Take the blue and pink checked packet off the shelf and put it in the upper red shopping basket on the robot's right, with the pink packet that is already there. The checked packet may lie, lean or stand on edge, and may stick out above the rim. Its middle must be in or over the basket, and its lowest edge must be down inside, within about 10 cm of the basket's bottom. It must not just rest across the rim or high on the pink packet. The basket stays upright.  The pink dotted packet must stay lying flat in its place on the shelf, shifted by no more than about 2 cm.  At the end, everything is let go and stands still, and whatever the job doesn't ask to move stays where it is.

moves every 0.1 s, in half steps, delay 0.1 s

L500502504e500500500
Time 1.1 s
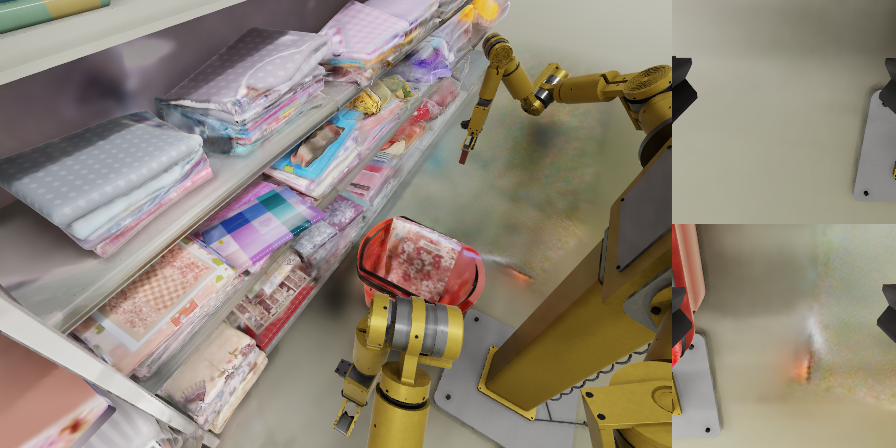C547 R623691511502600501553498585091e671638521 L511689297499600500551500586091e516643253

L499506510502502499500e502502499
L499508524506504499500e503504501
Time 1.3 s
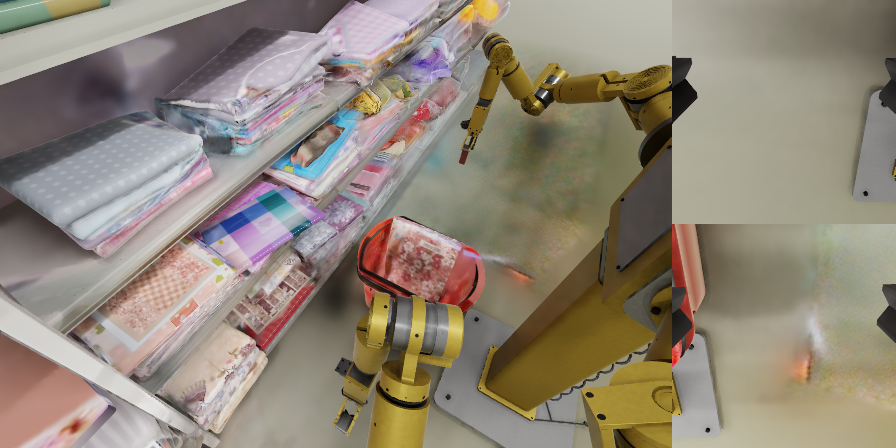C547 R623691511502600501553498585091e671638521 L512689299499600502553499585091e516643253

L498514539510506496500e504506502
L495518553511510495500e503506505
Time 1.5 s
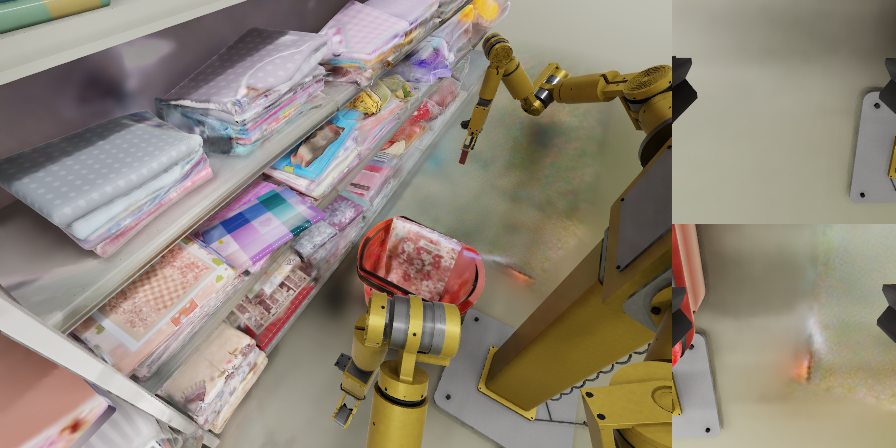C547 R623691511502600501553498585091e671638521 L511690303500600505554496584091e516643253

L491520565512510497500e504506507
L484522576516512499500e504508507
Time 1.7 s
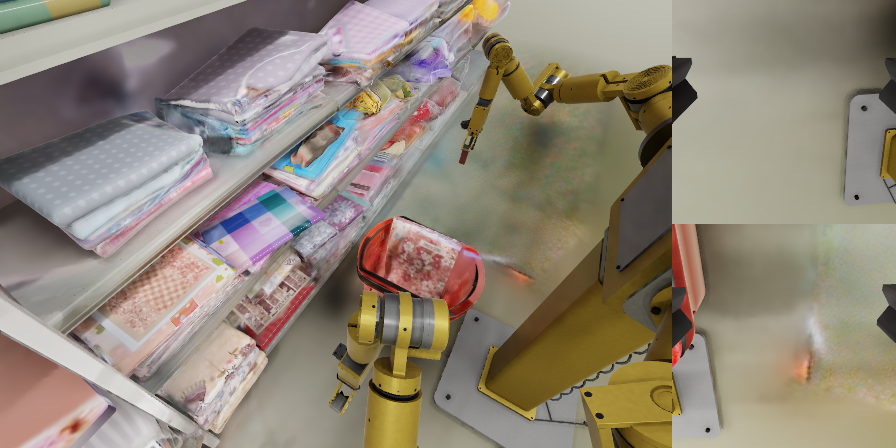C547 R623691511502600501553498585091e671638521 L510692310501599510558491581091e516644253

L477524585518516503500e506512506
L469526590520516506500e507512507
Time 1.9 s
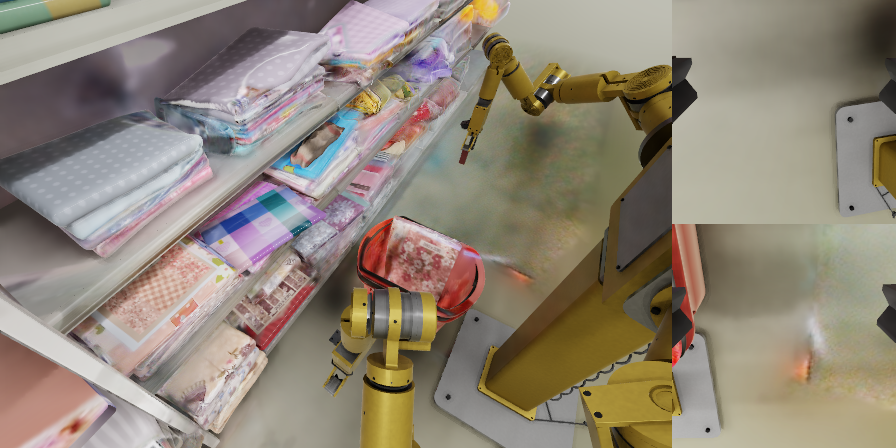C547 R623691511502600501553498585091e671638521 L508694320501598518563485576091e516644254

L460526595521518508500e508514509
L451528595520520513500e509514511
